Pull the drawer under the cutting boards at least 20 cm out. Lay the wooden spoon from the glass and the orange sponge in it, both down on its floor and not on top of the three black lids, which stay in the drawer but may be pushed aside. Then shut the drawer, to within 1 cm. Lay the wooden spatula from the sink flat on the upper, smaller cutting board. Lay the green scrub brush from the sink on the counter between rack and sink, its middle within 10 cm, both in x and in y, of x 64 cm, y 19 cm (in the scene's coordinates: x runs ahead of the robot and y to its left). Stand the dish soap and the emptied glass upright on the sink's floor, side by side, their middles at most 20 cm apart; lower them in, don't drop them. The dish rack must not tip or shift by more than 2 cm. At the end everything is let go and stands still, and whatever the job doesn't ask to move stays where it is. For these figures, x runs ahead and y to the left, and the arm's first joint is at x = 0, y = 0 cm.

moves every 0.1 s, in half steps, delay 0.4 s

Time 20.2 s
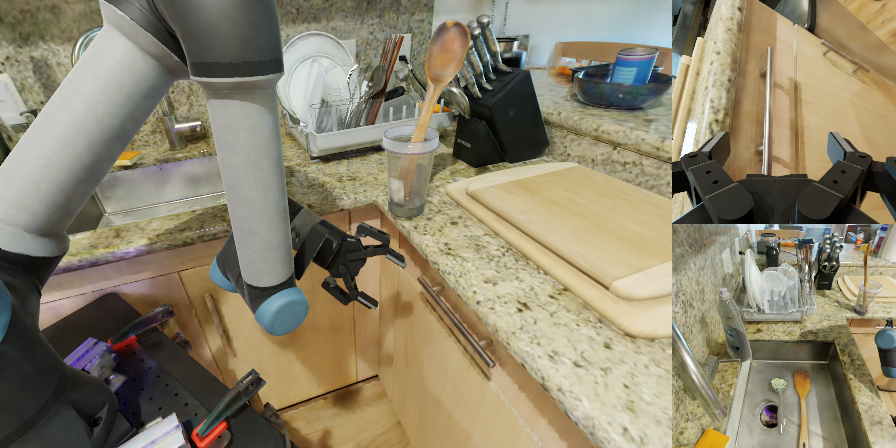C533 R519604356582546465446582482085

hold
hold
hold
hold
hold
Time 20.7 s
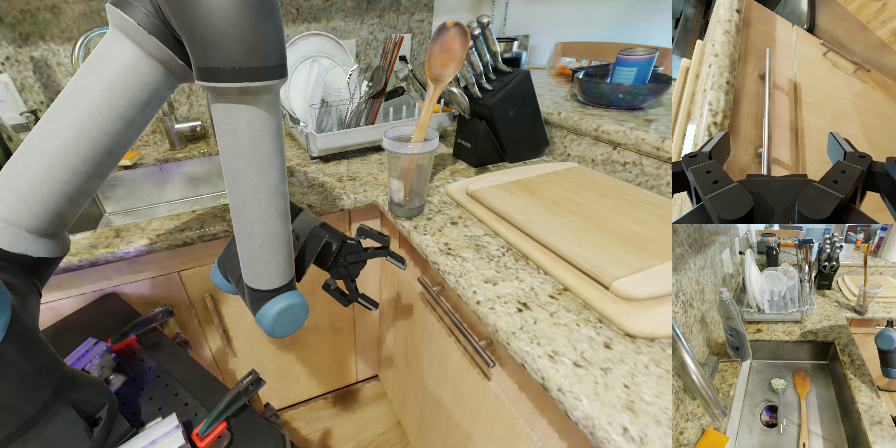C533 R519605355582545465447583483085

R508504502502500494460
R517506505502502488460
R527510506503502482460
R536514507505504477490
R539516508506504473460
R540516506506504473463
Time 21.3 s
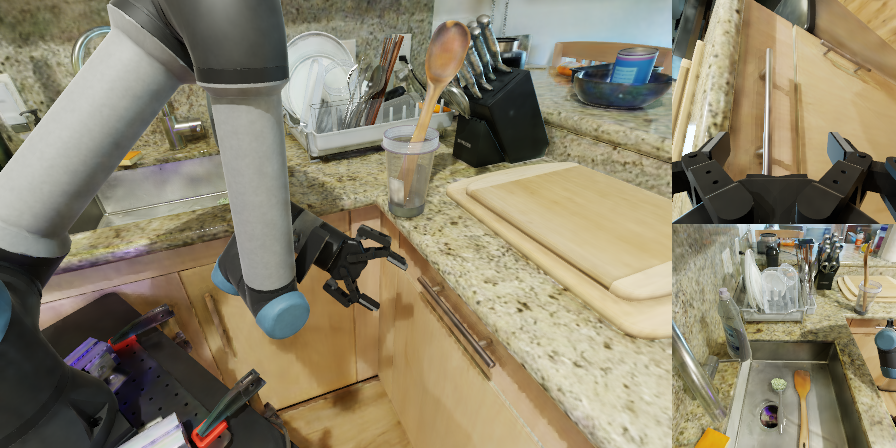C533 R520605355582545465447583484085

R539516504507504471478
R539516502507504471478
R540516498508504469483
R539516496508502467494
R538516491508502467500
